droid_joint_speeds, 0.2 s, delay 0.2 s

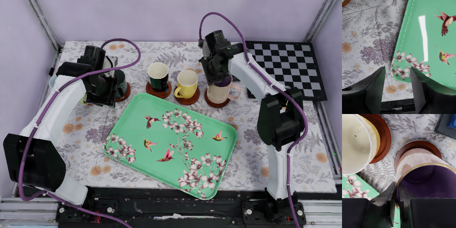R joints 22 120 107 -48 0 2, 452 -116 120, 44 18 -88, 36 -93 -2, 6. L joints -11 88 80 -58 0 0, 325 246 172, 40 -8 -91, -18 -98 0, 36. Camera -176 4 948, 51 3 -86, 1 -100 -2

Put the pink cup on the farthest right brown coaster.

[-0.01, 0.01, -0.01, 0.02, -0.01, -0.01, 1.00, 0.00, 0.01, -0.04, 0.08, 0.03, 0.05, 0.58]
